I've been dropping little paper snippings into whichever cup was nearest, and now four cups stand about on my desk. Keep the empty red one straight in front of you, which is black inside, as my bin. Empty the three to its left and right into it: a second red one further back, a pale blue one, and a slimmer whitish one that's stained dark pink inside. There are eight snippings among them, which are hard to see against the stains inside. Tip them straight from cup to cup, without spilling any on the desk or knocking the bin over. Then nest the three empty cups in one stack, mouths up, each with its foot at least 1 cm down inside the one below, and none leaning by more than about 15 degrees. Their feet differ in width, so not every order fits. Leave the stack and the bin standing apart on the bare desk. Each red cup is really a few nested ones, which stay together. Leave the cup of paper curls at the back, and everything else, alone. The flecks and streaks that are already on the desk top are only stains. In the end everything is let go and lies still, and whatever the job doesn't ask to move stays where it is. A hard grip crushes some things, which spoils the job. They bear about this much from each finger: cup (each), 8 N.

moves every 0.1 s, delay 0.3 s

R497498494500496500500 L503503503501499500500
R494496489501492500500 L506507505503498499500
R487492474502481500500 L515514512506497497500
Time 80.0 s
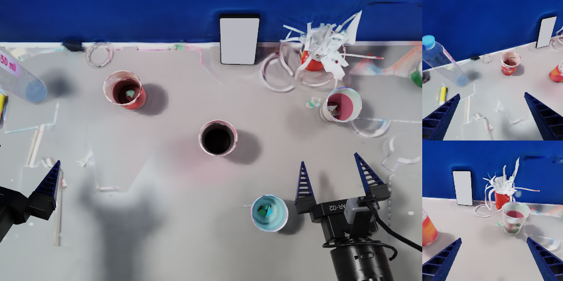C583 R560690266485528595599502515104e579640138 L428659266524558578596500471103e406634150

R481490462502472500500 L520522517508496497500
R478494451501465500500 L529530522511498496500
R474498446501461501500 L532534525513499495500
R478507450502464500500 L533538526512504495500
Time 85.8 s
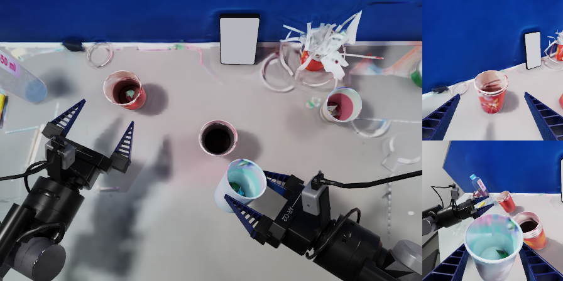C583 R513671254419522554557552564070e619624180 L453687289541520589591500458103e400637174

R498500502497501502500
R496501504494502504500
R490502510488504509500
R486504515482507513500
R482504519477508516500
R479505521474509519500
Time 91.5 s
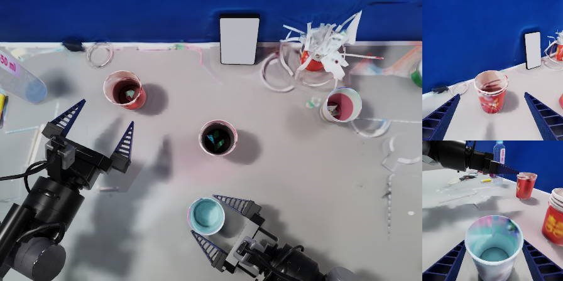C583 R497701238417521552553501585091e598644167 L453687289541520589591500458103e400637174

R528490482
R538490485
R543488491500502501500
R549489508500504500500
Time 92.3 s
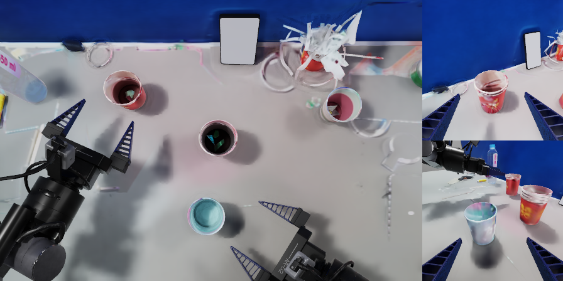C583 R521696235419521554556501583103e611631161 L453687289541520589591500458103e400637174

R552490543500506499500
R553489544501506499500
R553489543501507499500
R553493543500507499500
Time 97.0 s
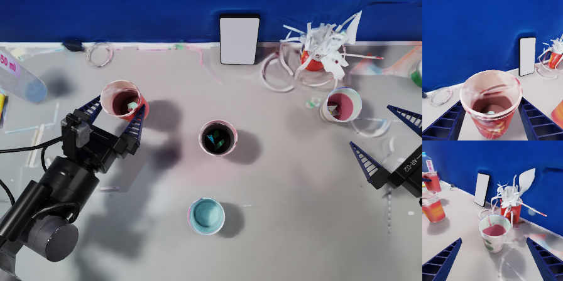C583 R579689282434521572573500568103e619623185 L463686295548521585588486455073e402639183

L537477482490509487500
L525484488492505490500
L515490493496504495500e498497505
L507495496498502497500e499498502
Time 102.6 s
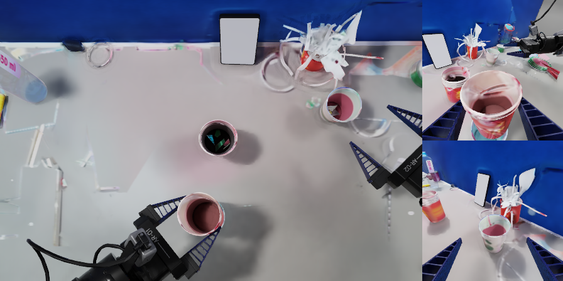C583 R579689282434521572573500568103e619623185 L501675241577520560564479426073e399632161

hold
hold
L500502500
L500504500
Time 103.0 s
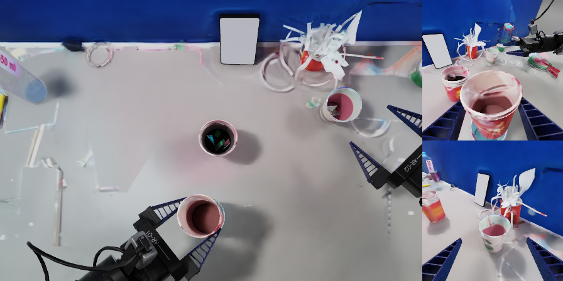C583 R579689282434521572573500568103e619623185 L501675241577520560564480425073e399632160

L500505500
L500505500
L499506500
L499506499
L500506499501501501500
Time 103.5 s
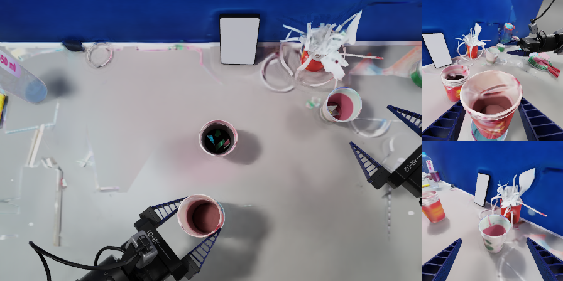C583 R579689282434521572573500568103e619623185 L501676241577520561564480426073e399632161

L500506500502501502500
L499506500502501502500
L500505500
L501505498504501503500
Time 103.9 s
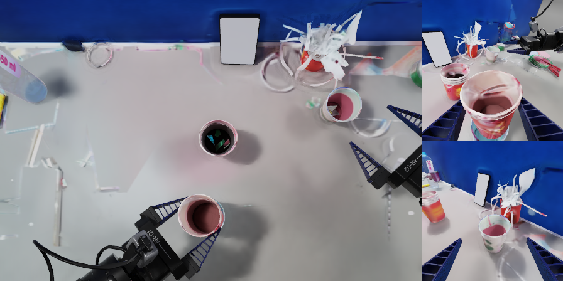C583 R579689282434521572573500568103e619623185 L501678241577520560564481425073e399632163

L502505497506501505500
L502505496505501505500
L501504498504501503500
L501504499504501503500
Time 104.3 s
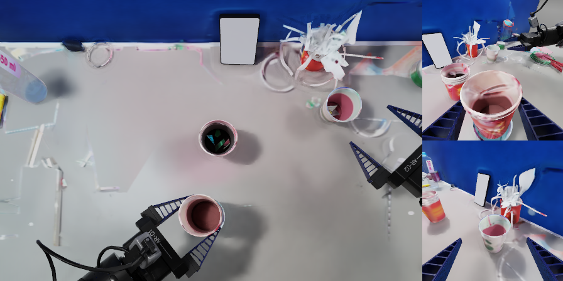C583 R579689282434521572573500568103e619623185 L501679241577520560563487424073e399633163

L502505497504502504500
L502505497504501504500
L501504497503501503500
L501505498
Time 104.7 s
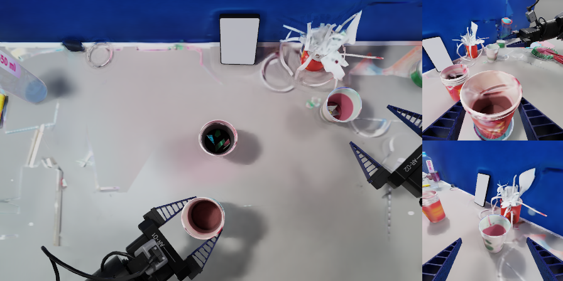C583 R579689282434521572573500568103e619623185 L502681240577520561562496422073e400634162

L500506499
L500504499
hold
hold
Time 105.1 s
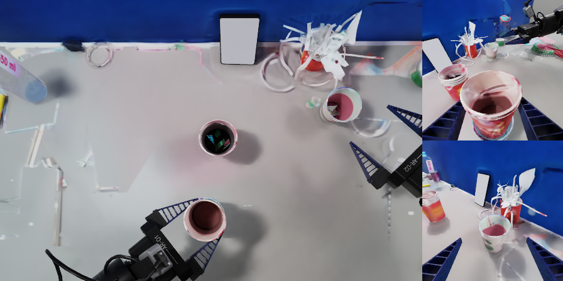C583 R579689282434521572573500568103e619623185 L502682239577521560562500421073e401634161

hold
L500500500501500500531
L500500500501500500531
L497499497500500500519
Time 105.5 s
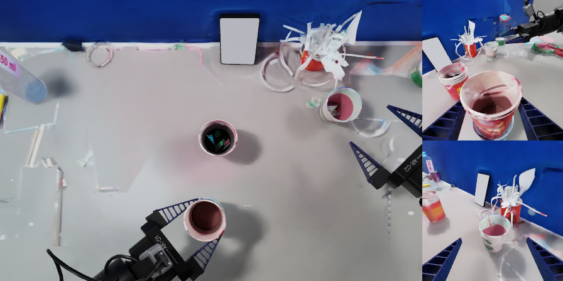C583 R579689282434521572573500568103e619623185 L502683239577521560562500421073e401635161

L494498495
L485495488
L478492483
L470491475500497500500
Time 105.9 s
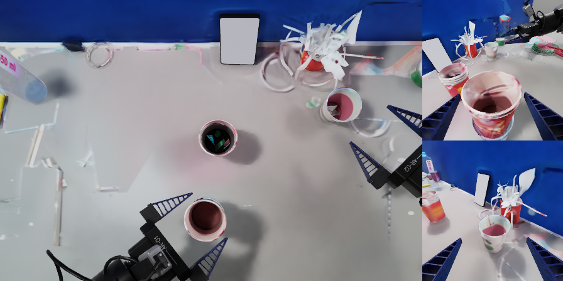C583 R579689282434521572573500568103e619623185 L501683238577520560562501421102e400633161

L464489471500495500500
L463492471499493500500
L466493474499492500500
L476496481499493500500
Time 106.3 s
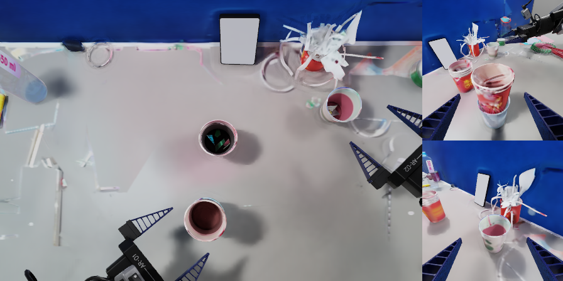C583 R579689282434521572573500568103e619623185 L491679231575520563564501423102e394624158

L484498488500495500500
L493498495
L497501498
hold
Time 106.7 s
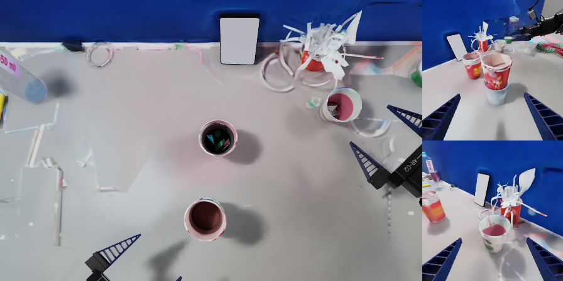C583 R579689282434521572573500568103e619623185 L480677221569520570571500430102e391613151

hold
R497503503500501500482
R495506506500501500482
R489513512500500500490
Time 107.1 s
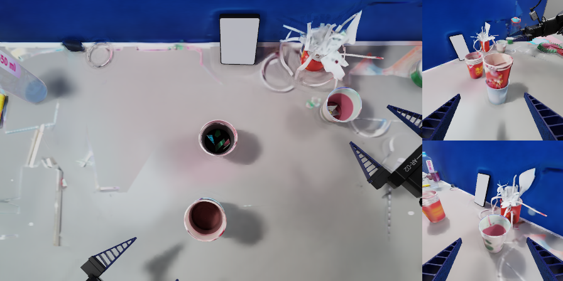C583 R579689282434521572573500568103e619623185 L479677221568520570572500431102e391611150

R486520518
R484520520
R485517519
R487511517
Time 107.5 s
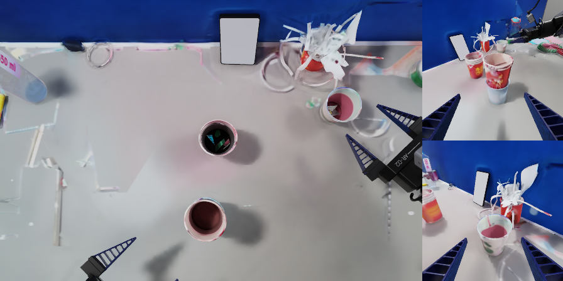C583 R576693285434521572574500568086e616627188 L478677221568520571572500431102e391611150

R488507514
R493504510
R496503506
R499502503
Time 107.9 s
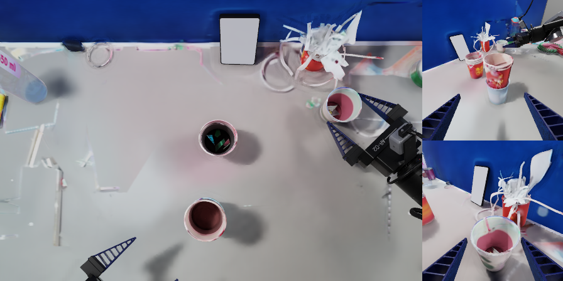C583 R569699292434521572574500568086e609633195 L478677221568520571572500431102e391611150

hold
hold
hold
R501500500500500500482
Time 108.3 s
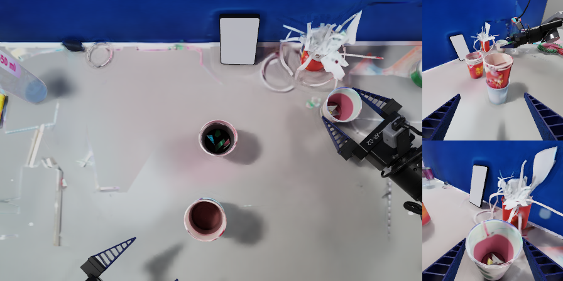C583 R568700294434521572574500568086e608634197 L478677221568520571572500431102e391611150

R500500500500500500482
R500500500500500500490
hold
hold
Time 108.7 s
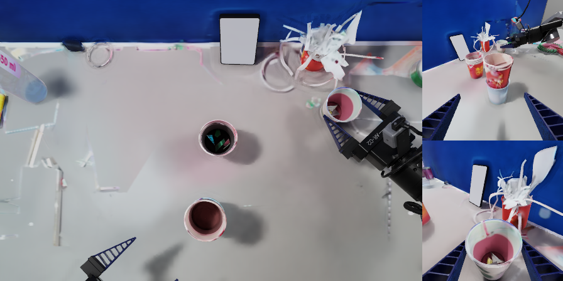C583 R568700294434521572574500568078e608634197 L478677221568520571572500431102e391611150

hold
R500497499
R501494499
R504486493
R508479489
R497473484497500504500
